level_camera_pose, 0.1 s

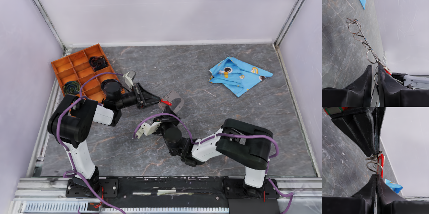R -10 825 450, -36 9 93, 41 -88 24, 2. L -43 834 503, 91 12 39, 21 -96 -20, 8. Camera 955, -3 87 49, 100 4 0
R497706363464509593541412524002 L489708376591512539521404480008

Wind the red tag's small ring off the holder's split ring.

R497707362464510593539411524000 L490705375591507541518405476009
